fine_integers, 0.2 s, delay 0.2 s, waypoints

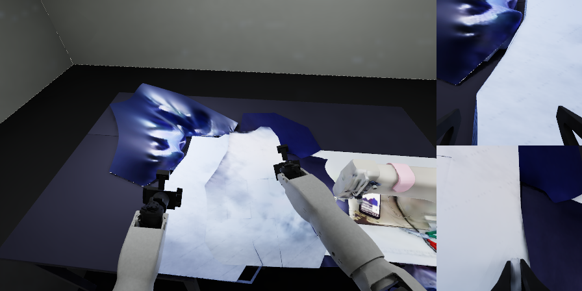R 748 -225 110, 70 -20 -69, 2 -96 29, 9. L 607 272 151, 81 5 -58, -3 -99 -13, 89. Base. Camera 157 61 865, 69 1 -72, 1 -100 -1
74818,-22458,11016,26595,1901,10712,900,60740,27180,15084,-27014,1322,-13846,8942,0,0,0

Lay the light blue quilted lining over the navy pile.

76704,-32132,8324,26018,2242,10469,0,60741,27166,15092,-27016,1320,-13850,8947,-6,0,10
